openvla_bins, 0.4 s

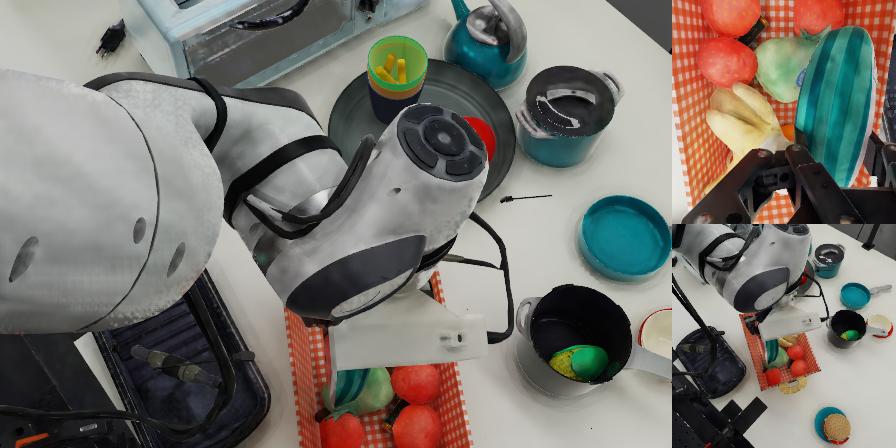R 13 107 866, -18 48 86, -97 4 -22, 42. Camera 960, 0 -45 -89

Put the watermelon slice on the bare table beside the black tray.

128 128 129 129 129 128 6
